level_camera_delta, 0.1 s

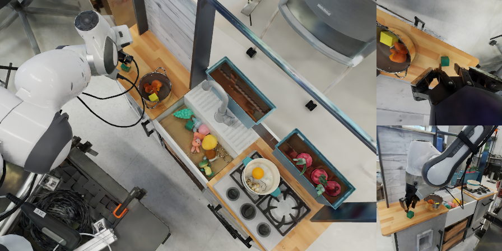R -263 1001 572, 7 98 18, -91 0 41, 45. Camera 1064, 0 96 29, 100 0 0

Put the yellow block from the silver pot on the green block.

R515451464498533501499
